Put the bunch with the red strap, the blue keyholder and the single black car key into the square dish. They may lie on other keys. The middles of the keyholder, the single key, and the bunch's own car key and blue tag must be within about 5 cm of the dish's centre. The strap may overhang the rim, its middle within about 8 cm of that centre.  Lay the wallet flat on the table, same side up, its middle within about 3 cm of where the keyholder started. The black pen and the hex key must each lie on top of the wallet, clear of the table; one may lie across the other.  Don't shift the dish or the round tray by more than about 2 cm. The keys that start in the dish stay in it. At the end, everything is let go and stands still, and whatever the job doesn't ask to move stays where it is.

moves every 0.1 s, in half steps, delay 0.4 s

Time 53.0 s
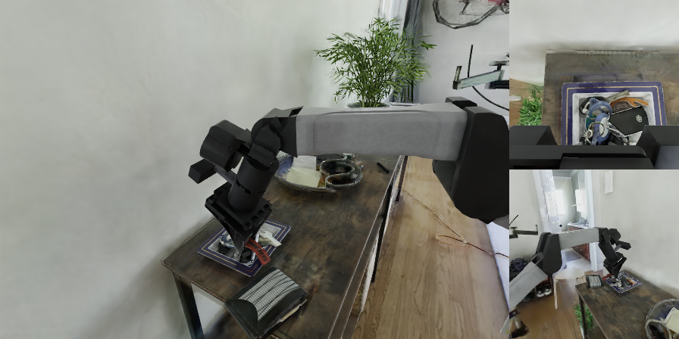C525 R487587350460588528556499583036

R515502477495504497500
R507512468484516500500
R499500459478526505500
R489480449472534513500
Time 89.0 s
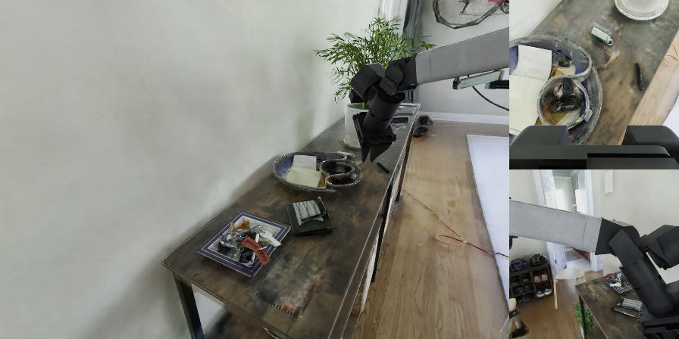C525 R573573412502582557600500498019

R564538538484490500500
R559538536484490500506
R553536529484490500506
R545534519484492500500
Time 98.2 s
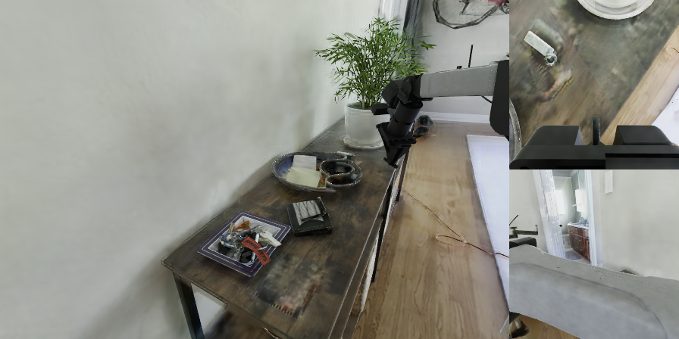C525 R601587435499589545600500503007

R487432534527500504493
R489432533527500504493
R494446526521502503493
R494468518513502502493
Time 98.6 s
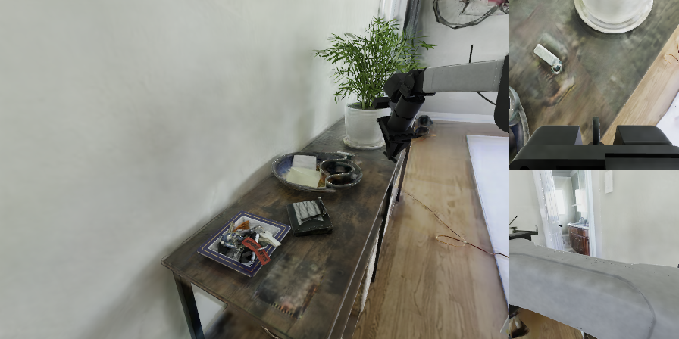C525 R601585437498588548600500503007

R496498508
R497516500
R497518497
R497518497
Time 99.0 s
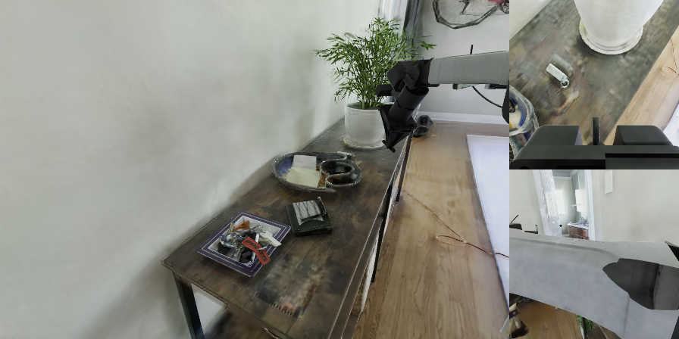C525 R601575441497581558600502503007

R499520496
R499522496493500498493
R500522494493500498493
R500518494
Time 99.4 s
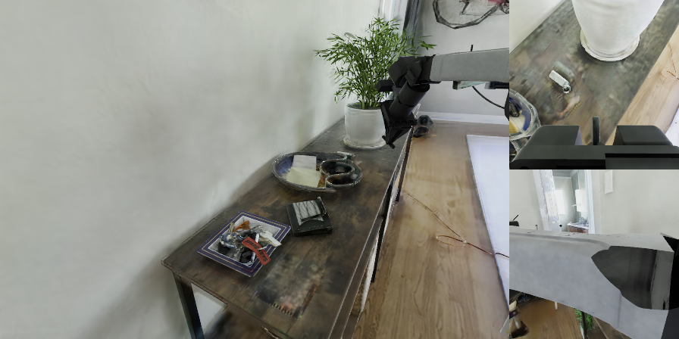C525 R600573442497580560600502502007

R500510494
R502502496
hold
hold
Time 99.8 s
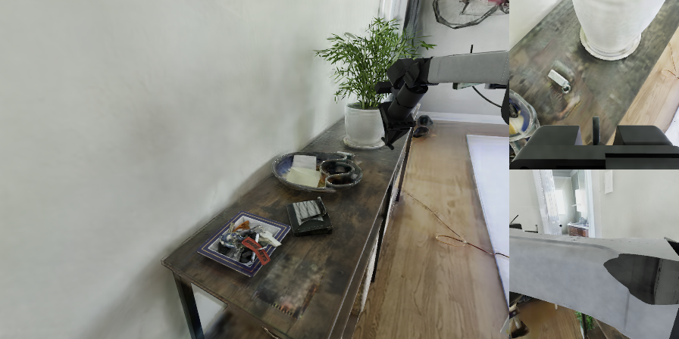C525 R600575442497581559600502502007

R500470497507498502493
R500440497513500502493
R491422486515492503493
R481400477520486502493
R461410460517474499493
R446432452514464498493
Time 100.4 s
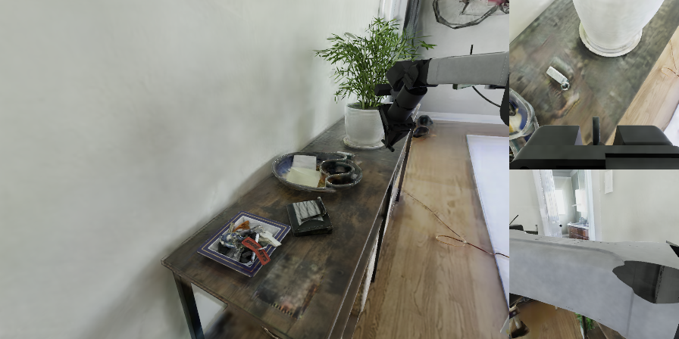C525 R600577441498582557600502502007

R435464445509456495493
R431488440503450495493
R451490460503460497493
R451488460503460497493
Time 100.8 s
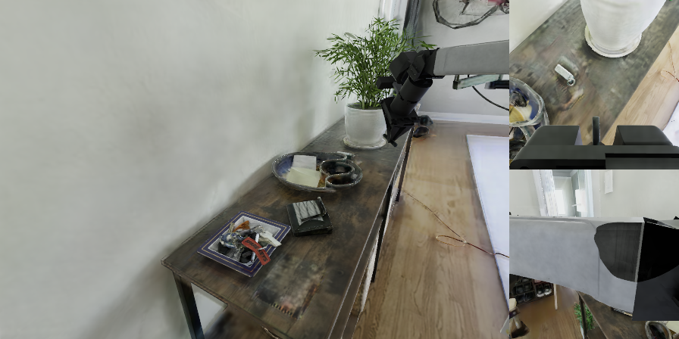C525 R598569436496580559600500507007

R449484459506460498493
R458478462507466499493
R447482459504462499493
R438484458504458499493
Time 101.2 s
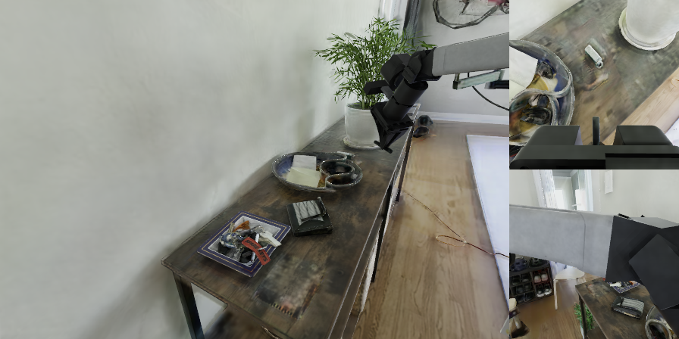C525 R588572426487583554596498527007

R452486465503464500493
R445488457503460500493
R440488454502458499493
R454486461503464500493
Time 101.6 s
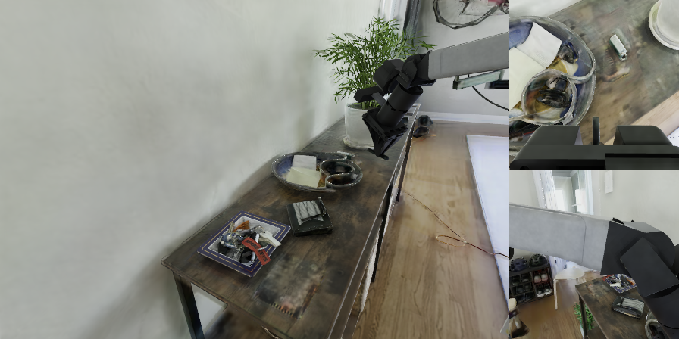C525 R582574419482585549591496542007

R443484457501460502493
R439486452500458500493
R454482461501466502493
R444486456500462500493
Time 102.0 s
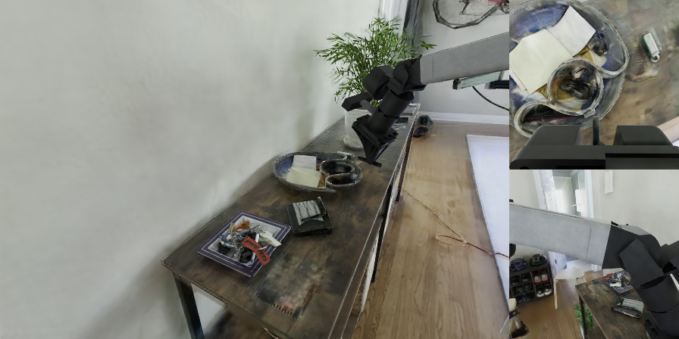C525 R573577413476587542582495557007

R439490452500460500493
R452490462500466500493
R442494460497462500493
R438500461497460500493
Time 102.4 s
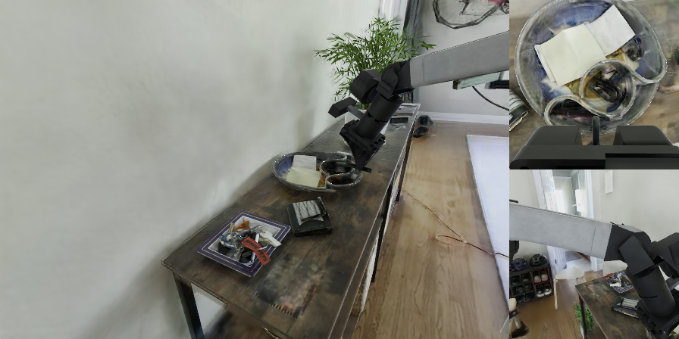C525 R564578407470588537571494571007

R450500472497466500493
R439508468497462500493
R434512462496458498493
R446508470496466498493
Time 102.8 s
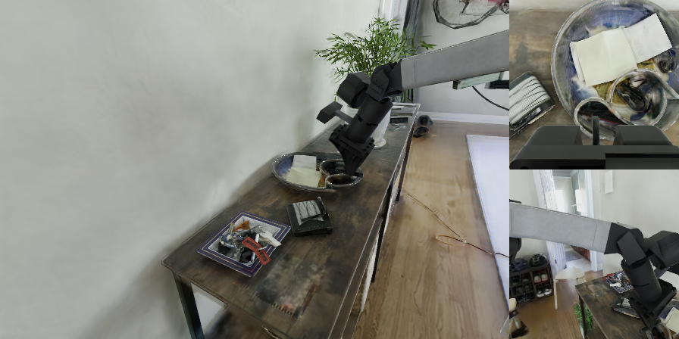C525 R556578400466589530558494581007

R439508465496462498493
R436510462496460498493
R449506470497466500493
R441510464496462498493
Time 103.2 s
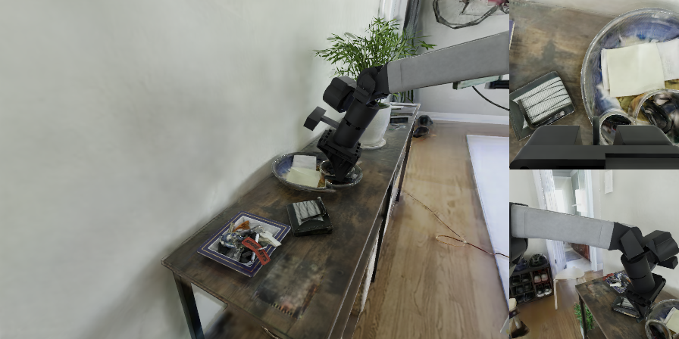C525 R547580395464590523543494590007

R442512463495462497493
R450508472496468498493
R454512468494468500493
R464512470493472498493
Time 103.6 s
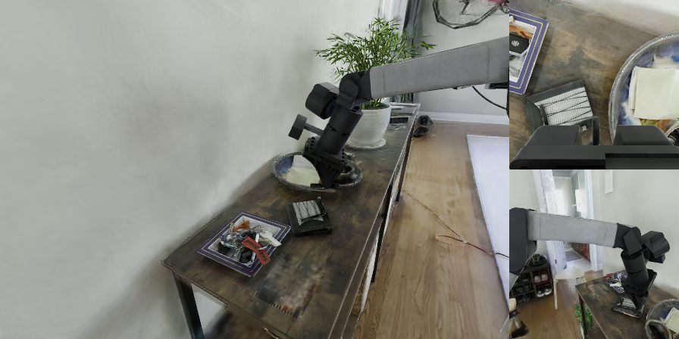C525 R537582390462591516527495596007

R465510477494474500493
R475506482494480500493
R483510483494482500493
R487512488494486500493
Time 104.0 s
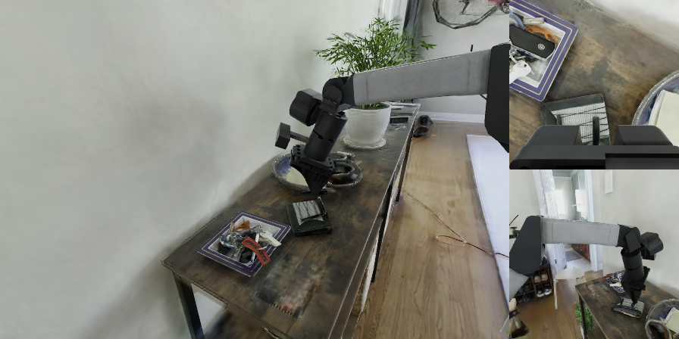C525 R529584386463592509512496599007

R487516490494488500493
R488512492496490501493
R489512491496492501493
R491512492496494501493
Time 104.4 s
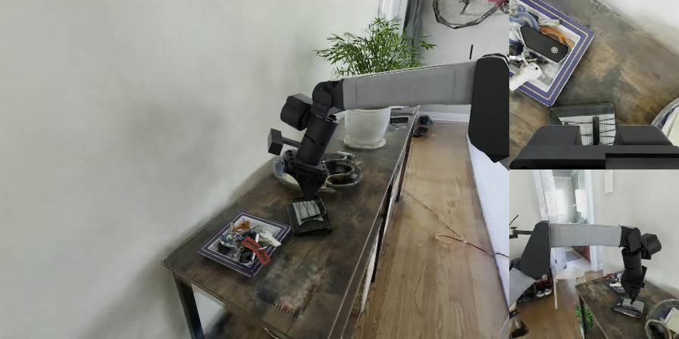C525 R526585383464593504504497600007

R490516495494494500493
R490520495494494500493
R492514496496494501493
R495506494497496503493
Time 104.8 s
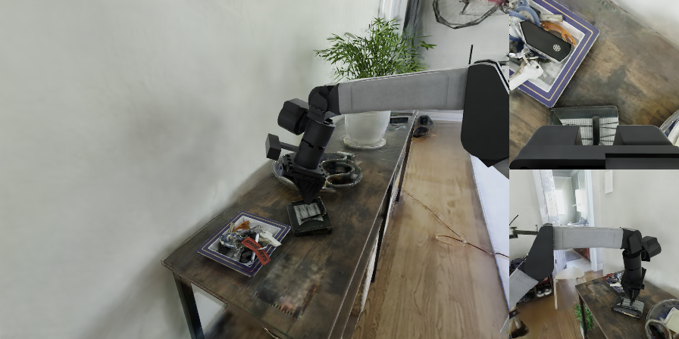C525 R525587383465594502501498600007

R493498495498496504493
R493498495498496504493
R493498495498496504519
R493498495498496504519
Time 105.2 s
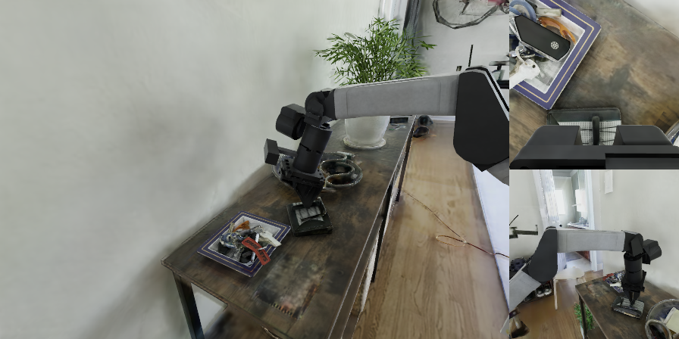C525 R525590383467594501501500600007

R493498495498496504518
R495498497
hold
hold
hold
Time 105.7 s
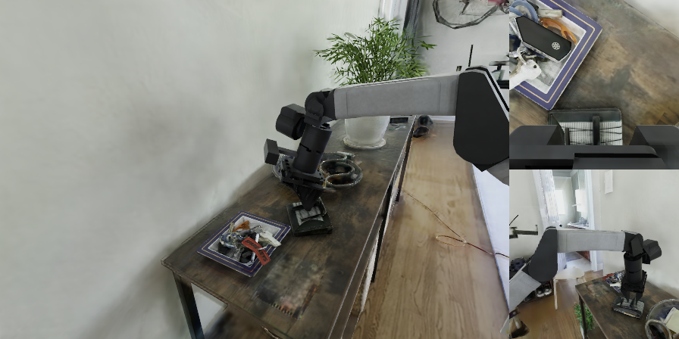C525 R524590382466594500500500600028

R498498504
R498496504
R498496504
hold
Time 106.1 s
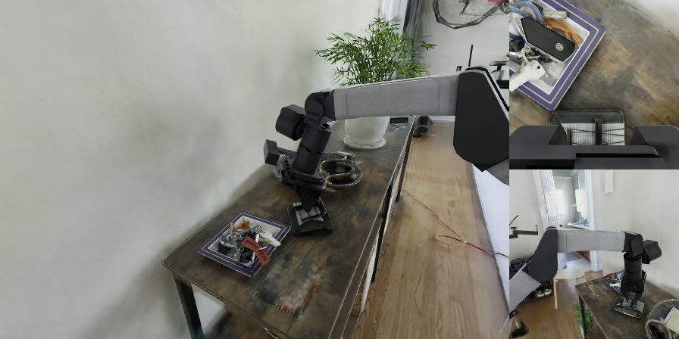C525 R524590382466594499499501600027

R500496503
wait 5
R500468503504500505500
R498440504508500509500
R500404503514500514500
R503370503520500520500
R510346499522500523500
R518344493523500525500
R527362488519500523500
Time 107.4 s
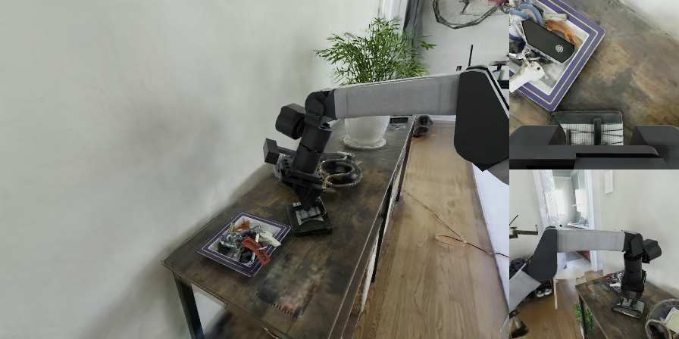C525 R523588382464593500499500600027

R534380484517500523500
R540428482507498523500
R550468484497498524500
R549520490487498519500
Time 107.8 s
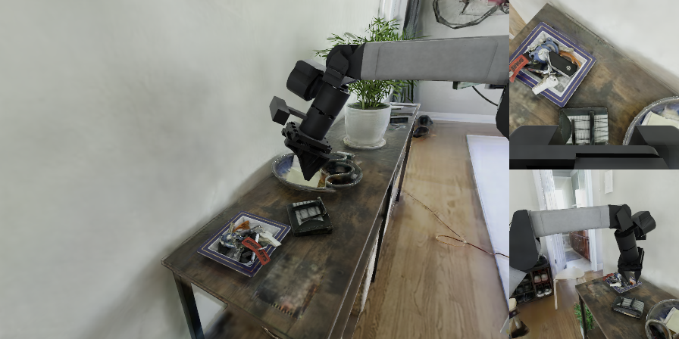C525 R524565382452587510499488599027

R537544497485498516500
R521550500486496514500
R512542498489494512500
R504514502495496512500
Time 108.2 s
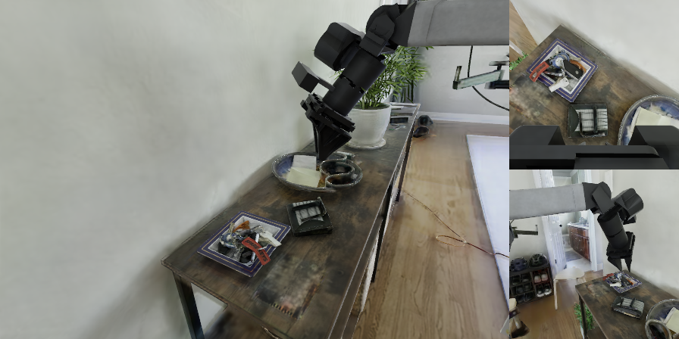C525 R531554377443581512500485599027

R501502504499498511500
R504498505499498511500
R507504502496500508500
R511508504497500505500
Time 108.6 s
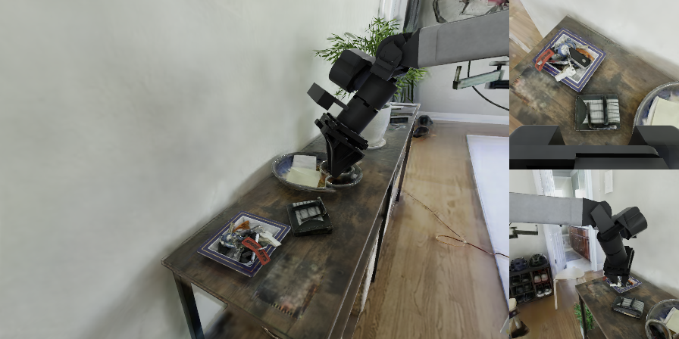C525 R537564375441581503499496600027

R511508504495500504500
R511510501
R511510501495500504500
R511512501
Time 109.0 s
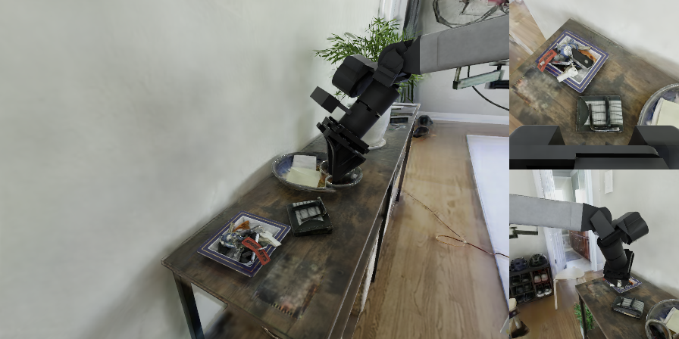C525 R537566375438579501498498600027

R508502504
R507498505
R504494505
R507494505
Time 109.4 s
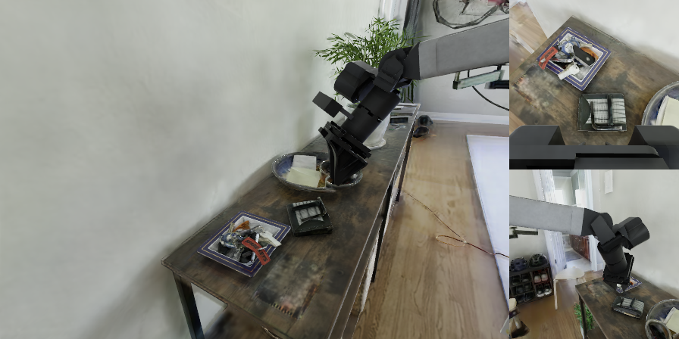C525 R538569374438578498498500600027

R507494505
R507494505
R505496503
R504496502
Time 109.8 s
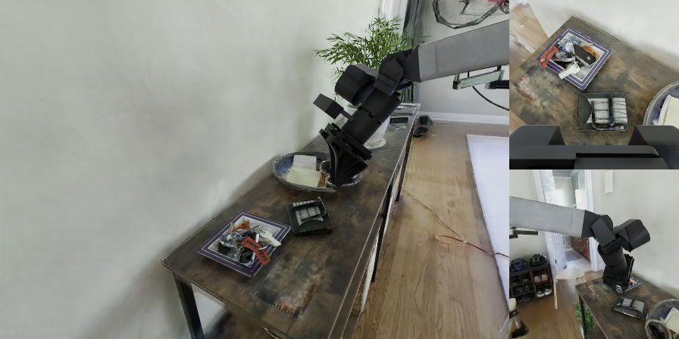C525 R538569374437578498497501600027

hold
hold
hold
hold
hold
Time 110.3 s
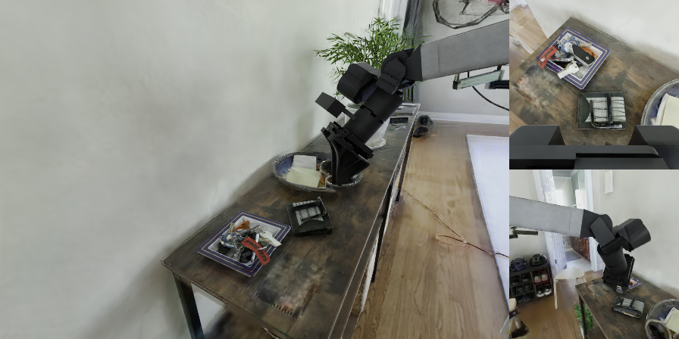C525 R539569375437577498498501600027

hold
hold
hold
hold
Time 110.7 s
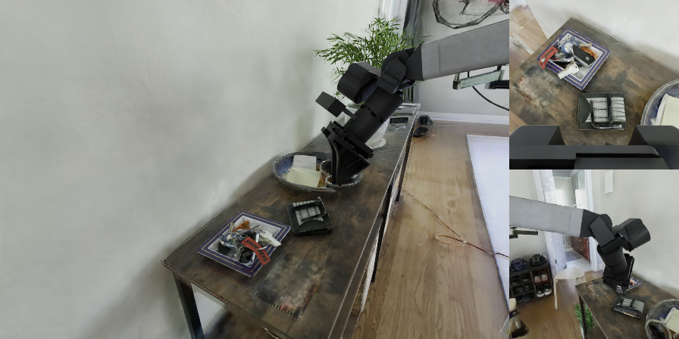C525 R539569375437577498498501600027

hold
hold
hold
hold
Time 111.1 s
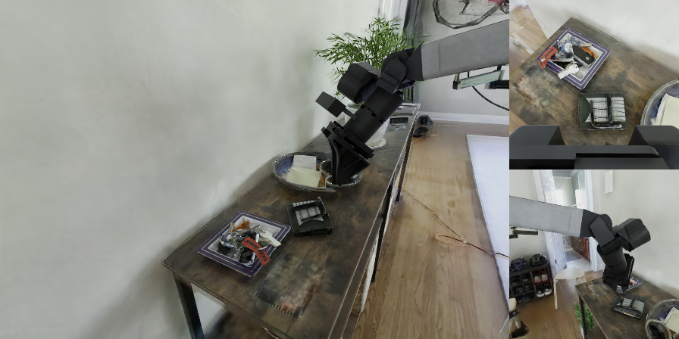C525 R539569375437577498498501600027

hold
hold
hold
hold
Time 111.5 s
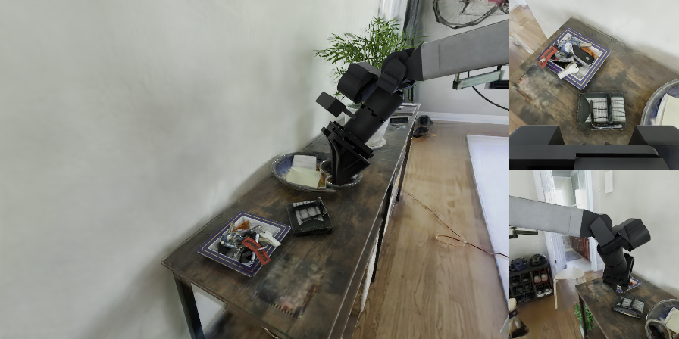C525 R539569375437577498498501600027

done
